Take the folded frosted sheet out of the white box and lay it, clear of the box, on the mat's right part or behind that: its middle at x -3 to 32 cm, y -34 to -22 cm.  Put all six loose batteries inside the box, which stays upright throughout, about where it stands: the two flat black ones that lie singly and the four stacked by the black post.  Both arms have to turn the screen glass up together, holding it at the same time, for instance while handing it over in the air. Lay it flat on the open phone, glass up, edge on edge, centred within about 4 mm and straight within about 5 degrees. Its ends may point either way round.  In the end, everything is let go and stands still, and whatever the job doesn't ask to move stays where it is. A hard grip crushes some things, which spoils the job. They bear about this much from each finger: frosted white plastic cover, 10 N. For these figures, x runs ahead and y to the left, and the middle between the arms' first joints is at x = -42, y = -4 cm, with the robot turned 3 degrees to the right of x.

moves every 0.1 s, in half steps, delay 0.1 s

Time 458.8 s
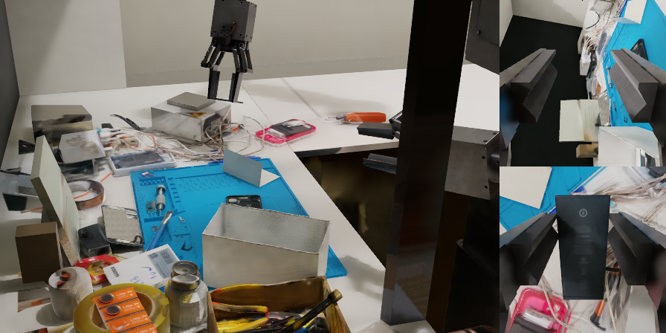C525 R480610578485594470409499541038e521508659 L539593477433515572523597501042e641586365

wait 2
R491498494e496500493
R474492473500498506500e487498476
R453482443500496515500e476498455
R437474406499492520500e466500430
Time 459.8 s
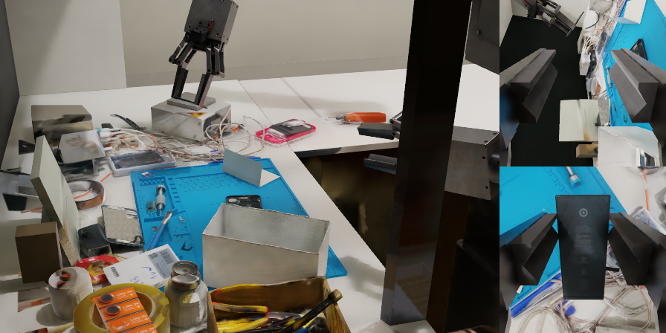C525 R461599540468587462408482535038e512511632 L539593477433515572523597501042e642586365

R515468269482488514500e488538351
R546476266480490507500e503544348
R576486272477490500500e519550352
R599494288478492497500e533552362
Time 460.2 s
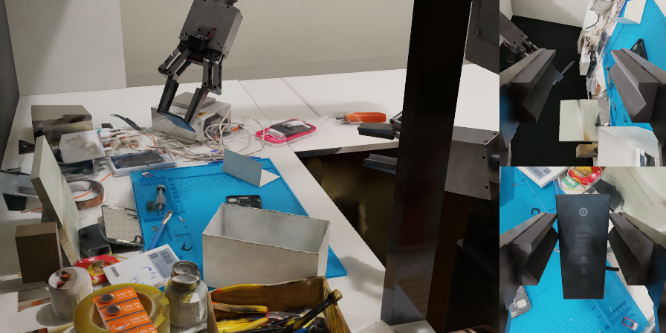C525 R465592499465579450408480533038e511517607 L539593477433515572523597501042e642586364

R613504314482494491500e544552373
R619512340483494487500e551548389
R615516370485498486500e552542408
R603516400491498487500e550534426
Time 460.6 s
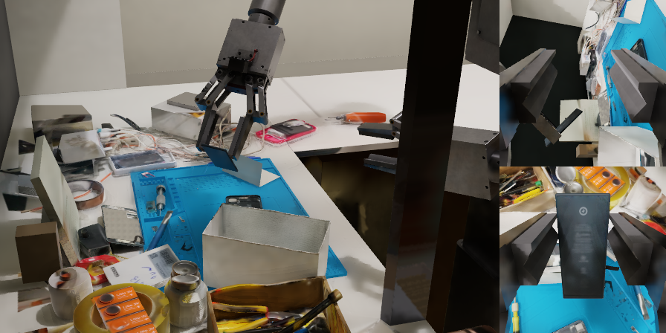C525 R486593463471573438406491533038e519526583 L539593477433515572523597501042e642586364

R582516430494498490500e540526446
R551512461496500493500e524516469
R522506485e509506488
R505500497
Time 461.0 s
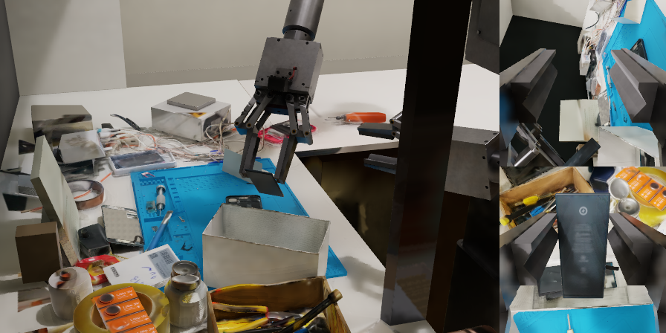C525 R500595451476572435406498533038e526531573 L539593477433515572523597501042e642586364

hold
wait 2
R499536496e505520495
R495612495e515564489
R502672500e523596489
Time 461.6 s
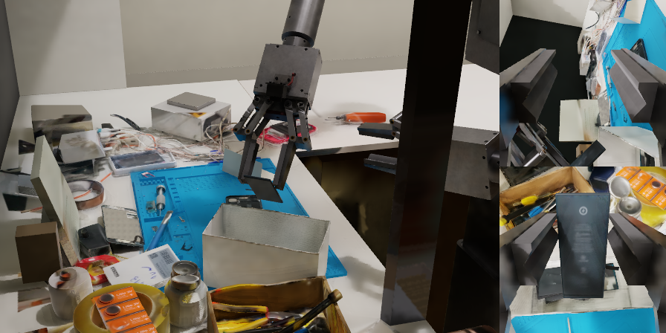C525 R498600450475571434406498533038e526534572 L539593477433515572523597501042e642586364

R513652507e523582491
R513576505e514540495
R506518501
hold
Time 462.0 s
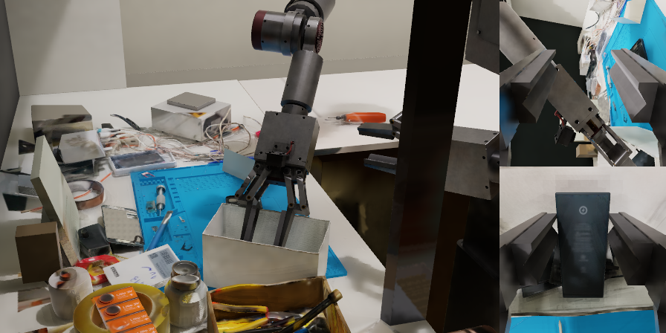C525 R499624451476572435406498534038e529547571 L539593477433515572523597501042e642586364

hold
hold
hold
R500500500500498500514 L500500500500500500508
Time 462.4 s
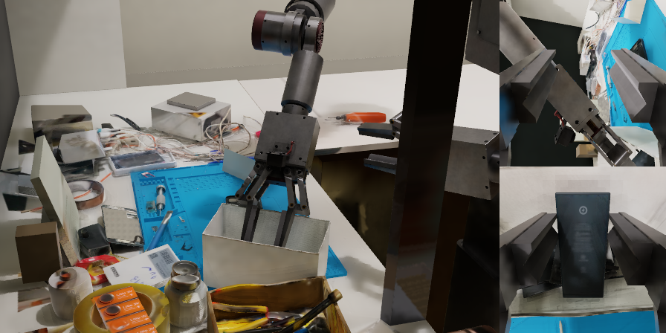C525 R499624451476572435406498533038e530547571 L539593477433515572523597501042e642586364

R500500500500500500506 L500500500500500500508
L500500500500500500506
hold
hold
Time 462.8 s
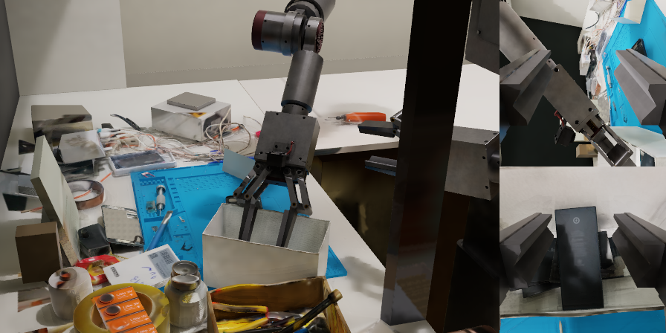C525 R499624451476572435406498534045e529547571 L539593477433515572523597501048e642586364

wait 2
R500488500
R500476500
R498470500
R498470500
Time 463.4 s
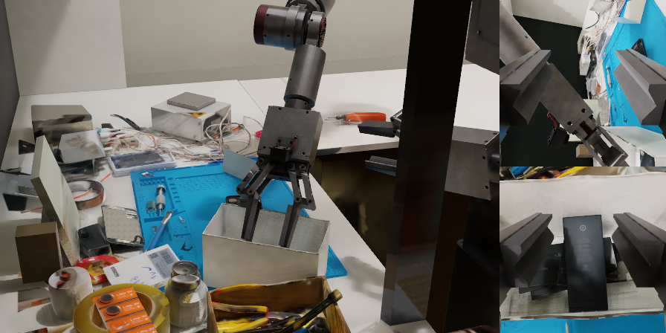C525 R500620450476572434406498533045e529545571 L539593477433515572523597501048e642586364

R498470500
R498472500
R498474500
R498484500
